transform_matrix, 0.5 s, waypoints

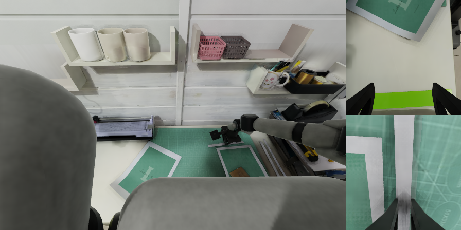R 468 -248 16, -2 -1 -100, 99 13 -2, 12. L 298 428 270, -2 -54 -84, -100 2 1, 60. Base. Camera 62 60 656, 70 -1 -71, -1 -100 0
right matrix: -0.132 0.991 -0.015 0.468 0.991 0.132 -0.008 -0.248 -0.006 -0.016 -1.000 0.016; gripper: 0.012
left matrix: -0.013 -1.000 -0.024 0.298 -0.842 0.024 -0.539 0.428 0.539 0.013 -0.842 0.270; gripper: 0.060
base: 0.000 0.000 0.000

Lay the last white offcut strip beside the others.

right matrix: -0.376 0.926 -0.027 0.457 0.927 0.375 -0.029 -0.260 -0.017 -0.036 -0.999 0.047; gripper: 0.000
left matrix: -0.013 -1.000 -0.024 0.298 -0.843 0.024 -0.537 0.429 0.537 0.013 -0.843 0.269
